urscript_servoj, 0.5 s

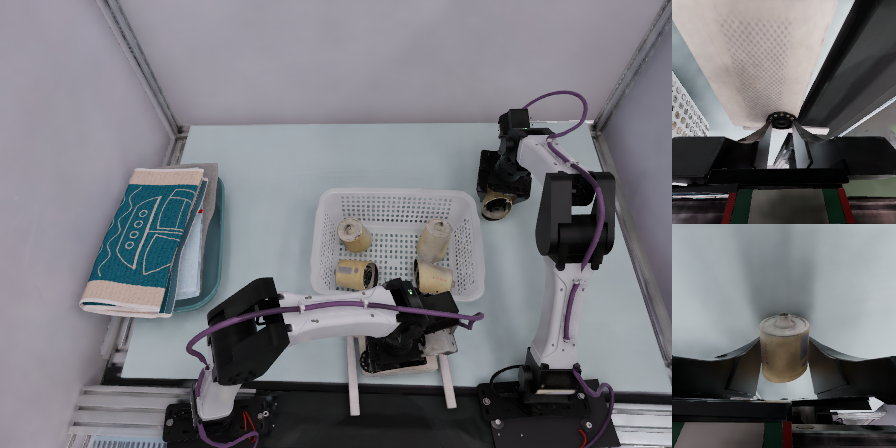R joints -4 127 98 -43 3 11, 462 -339 27, 31 -7 -95, -26 -97 -1, 63. L joints -76 114 84 -61 0 9, 89 -11 48, 0 2 -100, -99 -10 0, 33. Camera -171 24 959, 54 3 -84, -5 -100 -6
servoj([-0.0729, 2.2085, 1.7035, -0.7539, 0.0506, 0.1859]) # right
rq_move(74) # right
servoj([-1.3237, 1.9944, 1.4582, -1.0588, 0.0051, 0.1554]) # left
rq_move(161) # left

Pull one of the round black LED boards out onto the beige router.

servoj([-0.0795, 2.2146, 1.7123, -0.7699, 0.0619, 0.1846]) # right
rq_move(18) # right
servoj([-1.3271, 1.9936, 1.4641, -1.0654, 0.0050, 0.1601]) # left
rq_move(125) # left
